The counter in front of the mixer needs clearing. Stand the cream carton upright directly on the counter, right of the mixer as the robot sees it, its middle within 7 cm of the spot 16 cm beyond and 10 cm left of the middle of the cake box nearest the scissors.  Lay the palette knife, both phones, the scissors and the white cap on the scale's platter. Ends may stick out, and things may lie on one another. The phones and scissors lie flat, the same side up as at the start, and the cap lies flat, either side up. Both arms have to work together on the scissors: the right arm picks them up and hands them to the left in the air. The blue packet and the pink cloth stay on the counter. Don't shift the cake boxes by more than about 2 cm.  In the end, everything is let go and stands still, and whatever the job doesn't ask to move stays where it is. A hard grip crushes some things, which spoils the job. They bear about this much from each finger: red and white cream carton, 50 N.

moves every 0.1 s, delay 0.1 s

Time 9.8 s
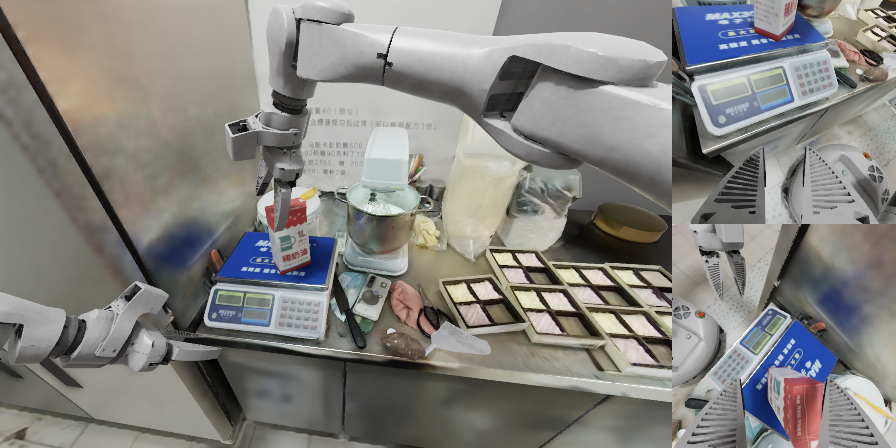C537 R462587378471594516451471582106e554528319 L430646331546580538580481444053e385567218 E500536

B520489503
B520489503
B520489503
B520489503
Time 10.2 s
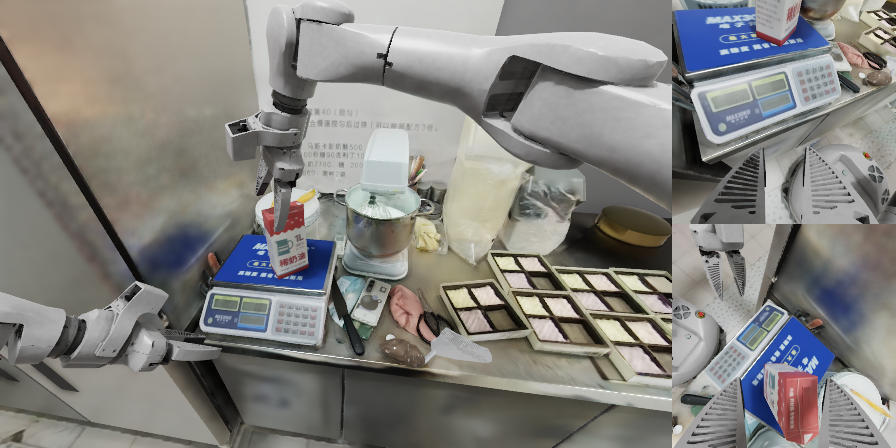C535 R457586381471594516451471582106e549527322 L425646334546580538580481444053e380566222 E500536

B520489504
B520489503
B520489503
B520489503
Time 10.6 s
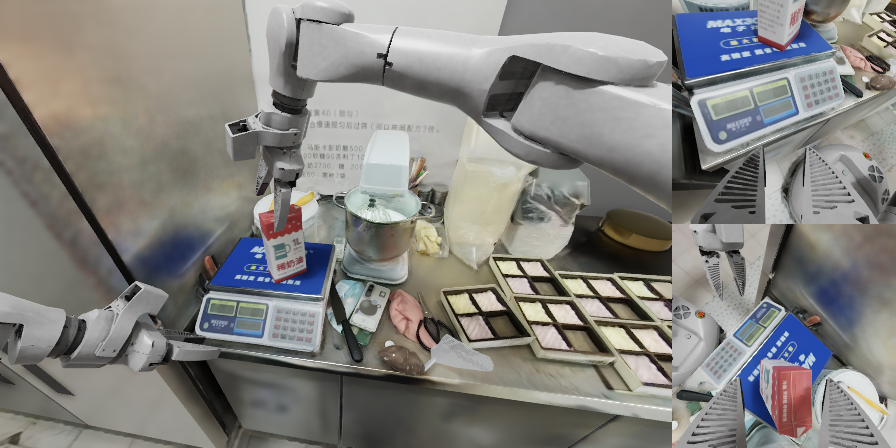C536 R460585379471594517451471582106e552526319 L428644331546580538580481443053e382565219 E500536

B520489503
B520489503
B520489503
B516491502
